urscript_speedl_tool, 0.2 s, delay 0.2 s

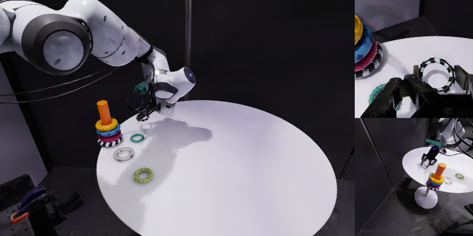R -171 472 862, -62 68 38, 51 -1 86, 58. Camera 539, -1 49 87, 100 2 0

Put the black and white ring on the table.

speedl(in_tool([-0.028, 0.000, 0.028, 0.00, 0.00, -0.01]), a=5)
rq_move(201)
